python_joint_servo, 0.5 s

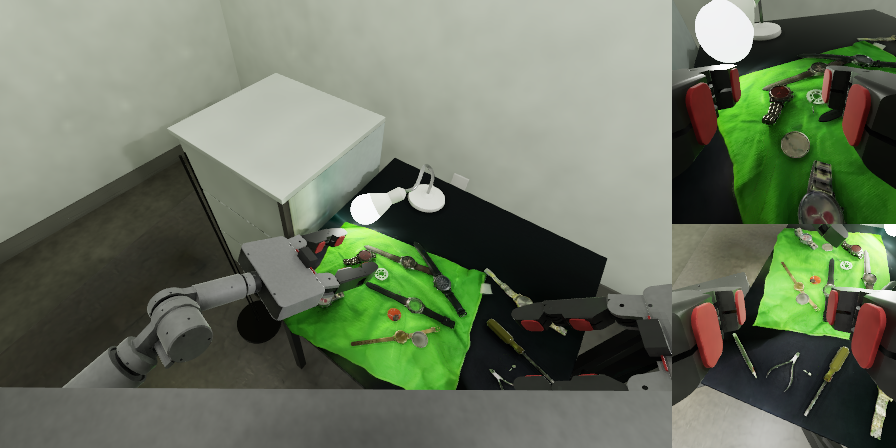R joints 63 42 54 111 -153 -50 33, 322 -323 193, 21 69 -69, 95 -32 -3, 106. L joints -86 -90 136 -103 -9 37 15, 612 -41 73, 54 -72 -44, -82 -57 -7, 106. Torso joints 474. Base. Camera 136 0 760, 64 1 -77, 1 -100 -1
right.servo_j([1.104, 0.739, 0.935, 1.936, -2.662, -0.880, 0.578])
right.gripper.move(0.106)
left.servo_j([-1.509, -1.573, 2.366, -1.802, -0.159, 0.654, 0.257])
left.gripper.move(0.106)
torso.move(0.474)
base.move(0.000, 0.000, 0.000)

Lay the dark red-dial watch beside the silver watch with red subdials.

left.servo_j([-1.468, -1.702, 2.346, -1.759, -0.023, 0.665, 0.223])
